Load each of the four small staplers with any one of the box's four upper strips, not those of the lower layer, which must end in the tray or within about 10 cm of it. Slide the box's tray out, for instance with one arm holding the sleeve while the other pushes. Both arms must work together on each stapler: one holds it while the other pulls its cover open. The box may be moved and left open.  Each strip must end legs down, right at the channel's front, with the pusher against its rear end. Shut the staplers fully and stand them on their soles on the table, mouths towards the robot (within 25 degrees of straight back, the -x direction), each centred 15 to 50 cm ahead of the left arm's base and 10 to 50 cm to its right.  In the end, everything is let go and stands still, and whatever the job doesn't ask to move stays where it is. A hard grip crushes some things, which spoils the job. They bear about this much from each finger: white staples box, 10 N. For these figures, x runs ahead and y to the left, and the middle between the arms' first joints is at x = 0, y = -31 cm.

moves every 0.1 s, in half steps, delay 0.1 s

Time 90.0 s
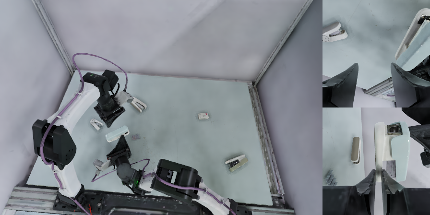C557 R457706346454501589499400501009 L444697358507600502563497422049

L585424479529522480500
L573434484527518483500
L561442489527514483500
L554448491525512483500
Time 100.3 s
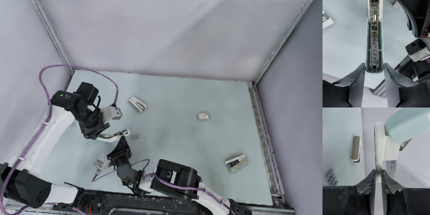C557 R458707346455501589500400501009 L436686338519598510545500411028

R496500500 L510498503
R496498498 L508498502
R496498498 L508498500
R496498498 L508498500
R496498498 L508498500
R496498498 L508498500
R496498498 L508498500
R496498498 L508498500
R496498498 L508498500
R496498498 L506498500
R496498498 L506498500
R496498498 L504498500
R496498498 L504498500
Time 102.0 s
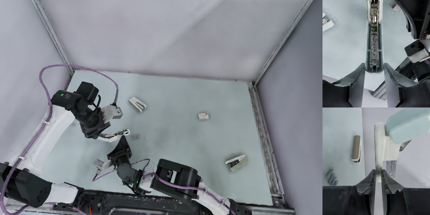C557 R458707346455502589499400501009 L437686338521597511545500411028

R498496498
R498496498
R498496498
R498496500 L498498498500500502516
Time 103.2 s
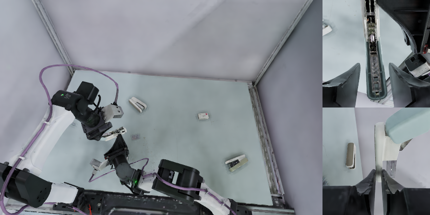C557 R455701345452497588505400499009 L439686338525596510545498411043

R510538499495502488492 L477478483496496508500
R506530500498500492492 L479468483496496504500
R502516500 L477458483498494504507
L475454481498492502507
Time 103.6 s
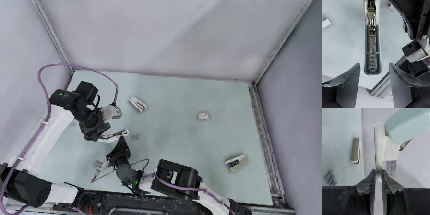C557 R457706345454502589498400501009 L437684336522597509546498411044

R498492500 L454458472502480500505
R496490500 L436462461506470498500
R496490500 L426482466512460491500
R496490500 L428498474515454487500
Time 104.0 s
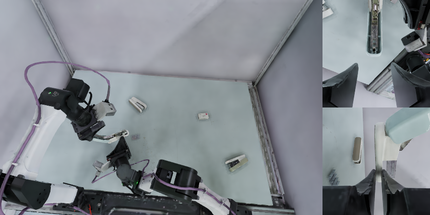C557 R457707345454502589498400501009 L431678335521597513553500415050

R496490500 L441520489517452481500
R498490500 L457530514519454477500
R498490500 L464532534527456473500
R498492500 L464530542533456472500
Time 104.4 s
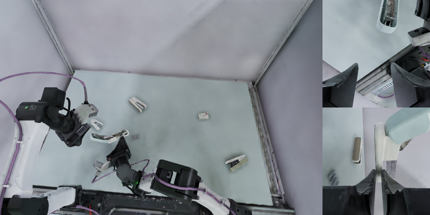C557 R457707345454502589498400501009 L420681331522595524572501431050

R498492500 L463528548539458472500
R498494500 L463524554543460474500
R498494500 L461524560545462476500
R498496500 L457524566549464475500
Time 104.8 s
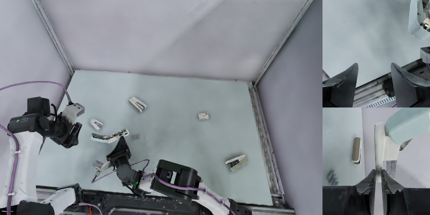C557 R457707345454501589499400501009 L413687334524588541587500450050

R498496500 L452526569551466477500
R498496500 L448526573555470479500
R498496500 L446520581561476483500
R498496500 L445516587567480484500
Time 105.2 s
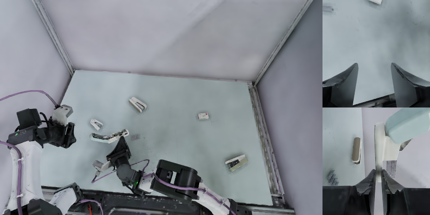C557 R457707345454501589499400501009 L406695339522578559595497468050

R498496500 L443502595574488490500
R498496500 L443488599578494496500
R498496500 L447484593572502500500
R498496500 L452490583564506501500
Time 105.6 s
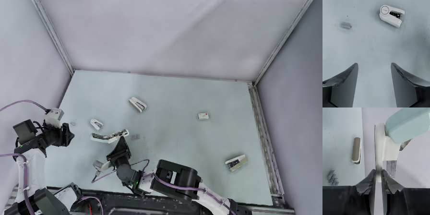C557 R457707345454501589499400501009 L398702349520559578597498477050

R498496500 L458498570556508501500
R498496500 L463500562552510503500
R500496500 L469500558548512503500
R498496500 L469498554546514506500
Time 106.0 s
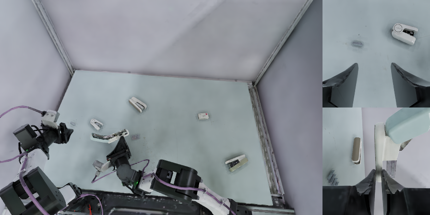C557 R457707345454501589499400501009 L393708357522543588597499476050

R500496500 L473502550542514506500
R500496500 L474508543540516506500
L476520539536516502500
L478526537532516500500
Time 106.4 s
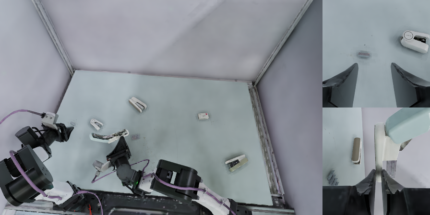C557 R457707345453501589499400501009 L389714364527532591596499471050

L483510527526512503500
L483500525526512505500
L477488527526512509500
L475496527524510507500
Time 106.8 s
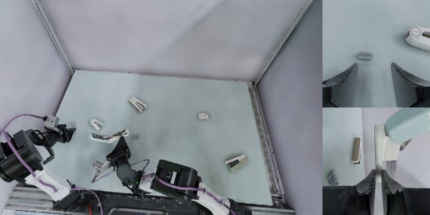C557 R457707345453501589499400501009 L389722367533525591594497467050

L477500523520508505500
L483488515518506507500
L483484511516506507500
L484486509514504505500
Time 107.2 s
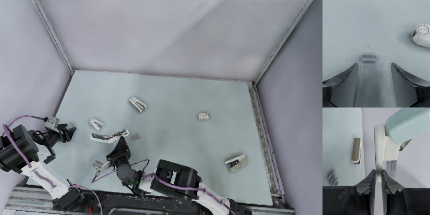C557 R457707345453501589499400501009 L387726370536521591593498464050

L484494507510504503500
L486502503508502502500
L486502503506502502500
L486500503508502504500
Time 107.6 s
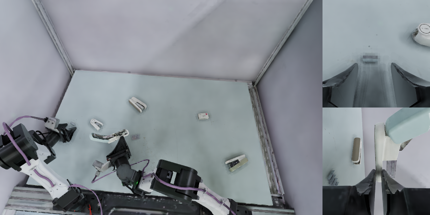C557 R457707345453501589499400501009 L387727370536520591593499463050

L486496503508502504500
L486490503508502504500
L486486503508502506500
L486484503508502506500
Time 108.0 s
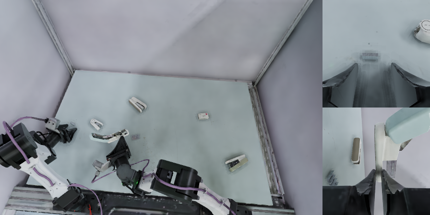C557 R457706345453501589499400501009 L387729370537521591593498463050

L488484503508502504500
L488484503508502504500
L488486503508500504500
L494490502506500504500
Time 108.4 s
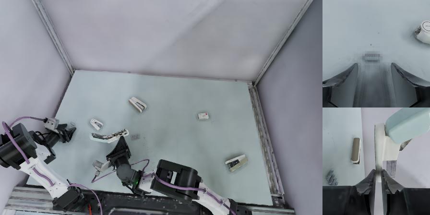C557 R457706345453501589499400501009 L386728371537519591593499463050

L498494500
hold
L502504498
L502504498
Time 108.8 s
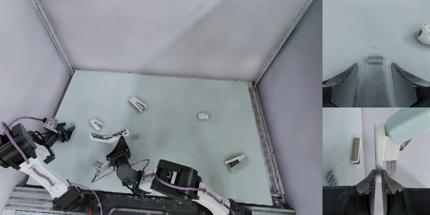C557 R457706345453501589499400501009 L385726371537517591593502462050

L502506498
L502504498
L500504498
L500504498
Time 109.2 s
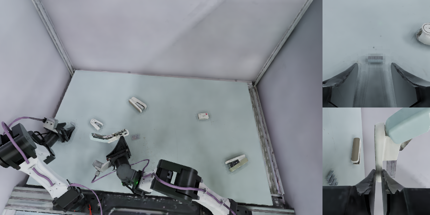C557 R457706345453501589499400501009 L385727371537517591593502462050

L500504498
hold
L500506504
L501508510500498500500
L503512510
L503510512
L503506516502500504500
L503504520
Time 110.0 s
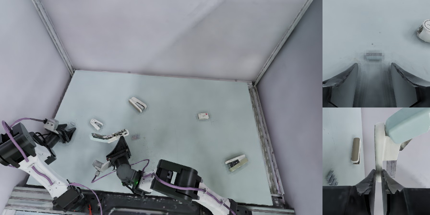C557 R457706345453501589499400501009 L386729371537518591593499463050

L505502522502502504500
L505504524
L505502522500502502500
L505504520
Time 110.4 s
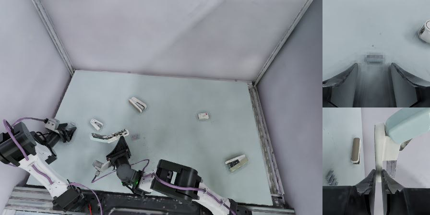C557 R457706345453501589499400501009 L386730372537517591592501462050

L505504516
L505504514
L505504512
L505504512
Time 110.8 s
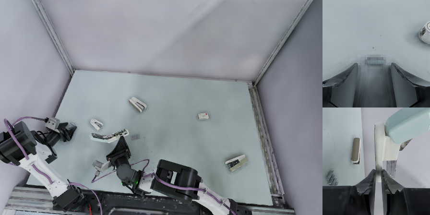C557 R457706345453501589499400501009 L386730373538516591592501461050

L503504510
L500504506
L498504500
L500504500
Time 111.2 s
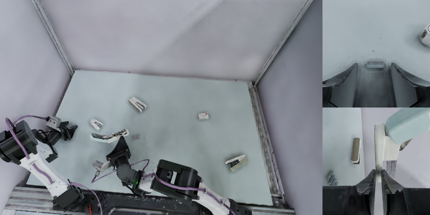C557 R457706345453501589499400501009 L387729375538517591592502461050

L500504498
L500504498
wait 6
L502504500
L502504500
L502504500
L502502500
L502502500498502500460
L502504500498502500460
L500502500498500500461
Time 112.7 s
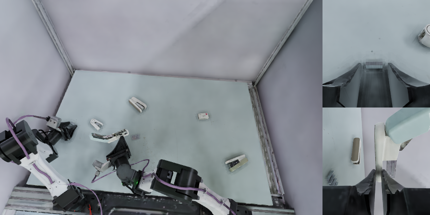C557 R457706345453501589499400501009 L388730375539517590592501460031

L494502498498498502477
L492502500500498502477
L494500500500498502477
L494496498498498500490
L496490496494498498490
L494478498498498500490
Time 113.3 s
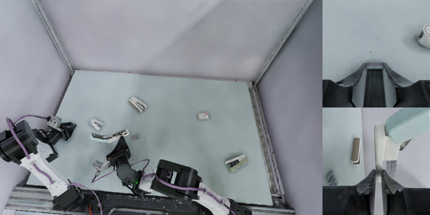C557 R457706345453501589499400501009 L388730375540517590591501460024

L492464500500498502490
L496466500
L498468502506502504490
L498468502508504504490
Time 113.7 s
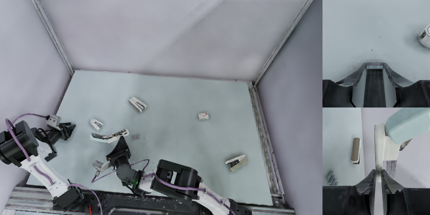C557 R457706345453501589499400501009 L387730374537521590593497462024

L500468504510504505490
L500468504510504505490
L500468504510504503490
L500468504510504503490
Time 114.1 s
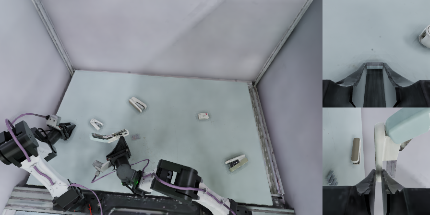C557 R457706345453501589499400501009 L387729374537521590593497463024

L500472502510504503490
L502478502510504503490
L506486500508506502490
L506490500506504500490
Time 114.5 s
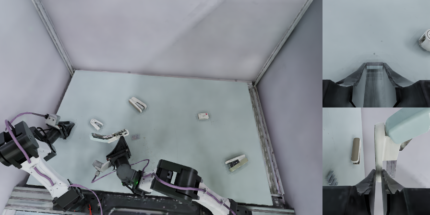C557 R457706345453501589499400501009 L386726375537519591593501462024

L506496498
L504500498
L502504498
L500504498
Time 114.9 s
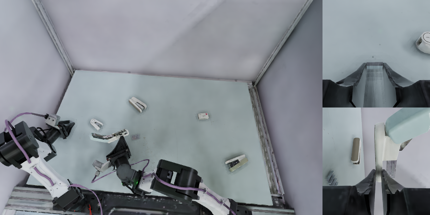C557 R457706345453501589499400501009 L387725375539517591592502461024

L500506498
L500506498
L500506498
L498506500
L498506500
L498506500
L502502496492498494490
L506498494483498489490
L518490501475498481490
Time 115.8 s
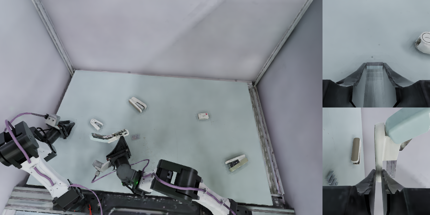C557 R457706345453501589499400501009 L388725374539517590592500461024

L525476511473498477490
L533464526469496476490
L544462538462498472490
L556458545454496470490
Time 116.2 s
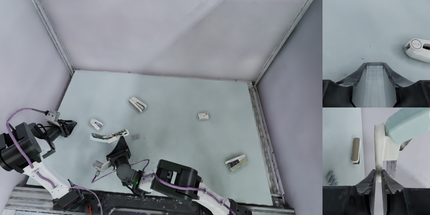C557 R457706345453501589499400501009 L392723375542524588591486461024

L561454549450496471490
L567450548446494473490
L568450544444492473490
L568452532443488477490
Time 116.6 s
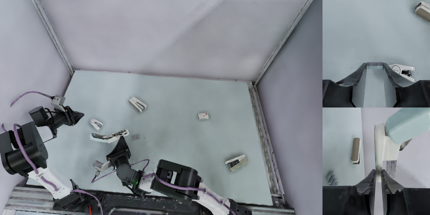C557 R457706345453501589499400501009 L402715384548534581587467463024

L565452521441486479490
L563452509441482483490
L562450501441480487490
L562452493441478489490
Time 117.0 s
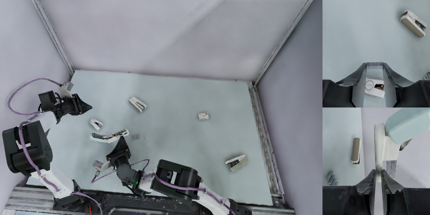C557 R457706345453501589499400501009 L413709389550549572583451475024

L561452487444478493490
L557454479444478497490
L555456473442478499490
L554458467442476503490
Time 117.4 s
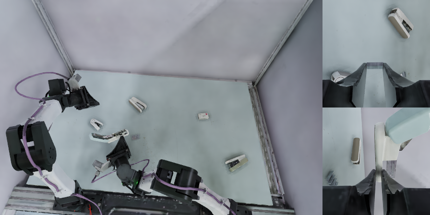C557 R457706345453501589499400501009 L424703389548563561582443494024

L554464461440476505490
L554476453438474509490
L553486449437474513490
L549492441437474517490
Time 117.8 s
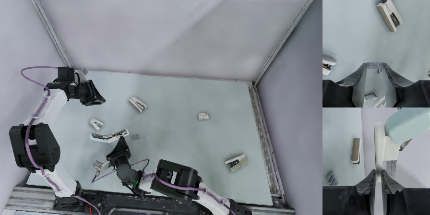C557 R457706345453501589499400501009 L433694386543576549582445514024

L547492437439474521490
L544490430443476527490
L542490428448476531490
L542494418454480533490
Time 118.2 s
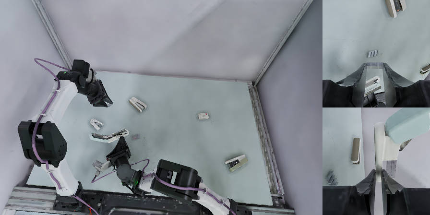C557 R457706345453501589499400501009 L443692380534589532584456533024

L539498410458482534490
L520502425470486530490
L514504425476490529490
L508504425481494527490
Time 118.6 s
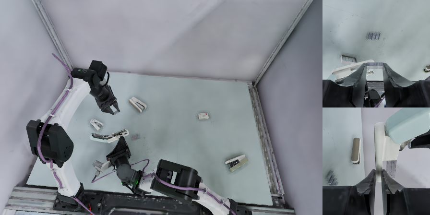C557 R457706345453501589499400501009 L452692369522596516586473543024

L508504425483496527490
L510504423487498525490
L506500430491500523490
L499496440495500520490
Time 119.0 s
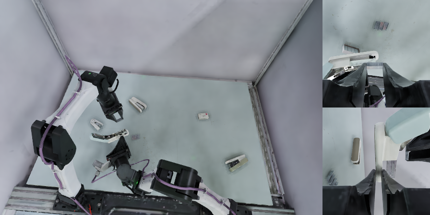C557 R457706345453501589499400501009 L456694360514599508588484546024

L492492458497500516490
L488498469499500514490
L489504475499500514490
L489508475499500512490
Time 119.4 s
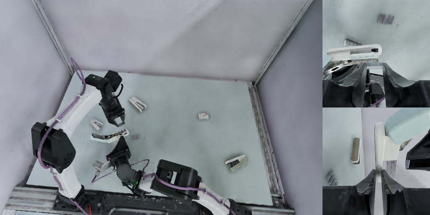C557 R457706345453501589499400501009 L457696355510599506588489546024

L493506478503502510490
L493498486504502508490
L491496488504502508490
L492496492504502508490
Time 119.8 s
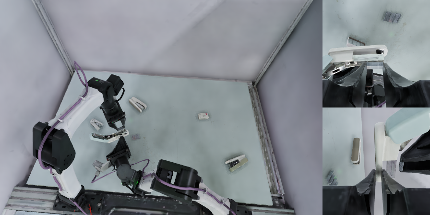C557 R457706345453501589499400501009 L457699353508600503588492546024

L489500491504502508490
L489500489504502508490
L489494491504502508490
L492488492506502508490
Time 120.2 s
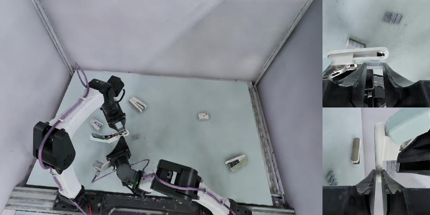C557 R457706345453501589499400501009 L457700352507600503589492546024

L492484494506502508490
L492484494506502508490
L490486493504502508490
L490486493504502506490
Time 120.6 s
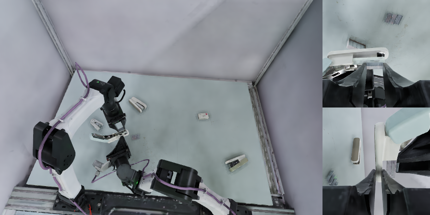C557 R457706345453501589499400501009 L457700352506600504589493545024

L492490494
L494496494
L496502494
L498504496
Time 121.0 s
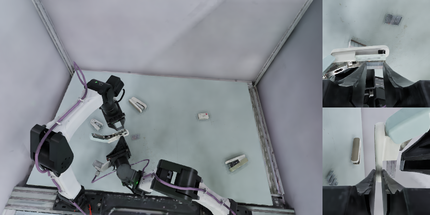C557 R457706345453501589499400501009 L456698353505600507589493545024

L500504496
L502504498
hold
hold
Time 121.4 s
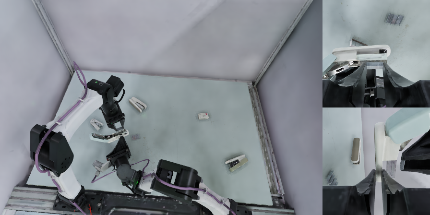C557 R457706345453501589499400501009 L456698352504600506589493545024

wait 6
L502508496498496504490
L504512492498494506490
L502512494500494506490
L500514494500496506490
L496510500
L496508502
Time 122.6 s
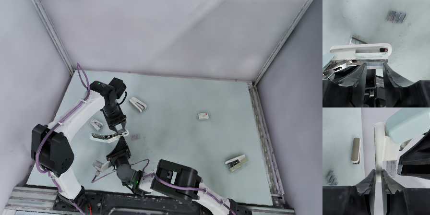C557 R457706345453501589499400501009 L457700350502600505589496546024

L496506502502498502490
L496504502
L498502504
L498502506
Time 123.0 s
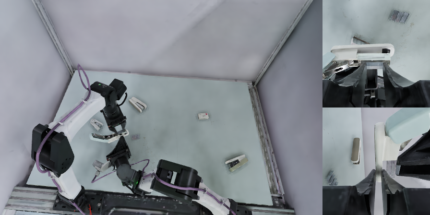C557 R457706345453501589499400501009 L456701349502600503589497546024

L498500506
L498500508
L498500508
L498498506
L498498506
L498498504
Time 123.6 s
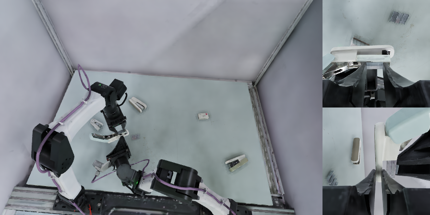C557 R457706345453501589499400501009 L456701350501600504589497546024

L498496502
L498496502
L498496502
L500496502
L500496502
L500496502
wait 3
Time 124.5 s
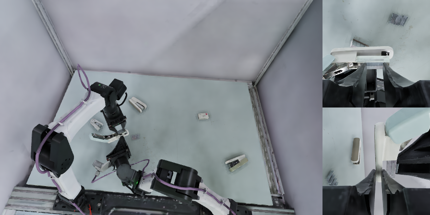C557 R457706345453501588499400501009 L456701350501600506589496546024

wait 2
L502500496
L504500494
L504500492
L505500490
L506500492
L506500494
L504504496
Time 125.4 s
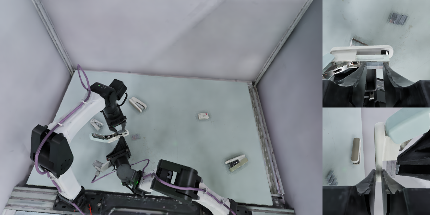C557 R457706345453501588499400501009 L456701350501600506588496547024

L502506496
L502506496
L502508498
L502506498
L502506498
